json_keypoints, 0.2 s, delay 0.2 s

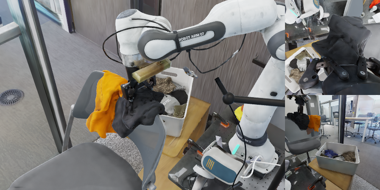R 323 359 505, -24 3 -97, 14 99 -1, 72. Camera -250 959 1378, 48 -51 -71, -72 -69 0
{"arm": {"points": [351.7, 356.2, 621.1, 316.5, 313.9, 504.9, 329.8, 405.0, 504.2]}}

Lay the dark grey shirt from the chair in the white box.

{"arm": {"points": [342.1, 324.3, 697.2, 309.2, 302.3, 580.9, 316.7, 354.0, 580.8]}}
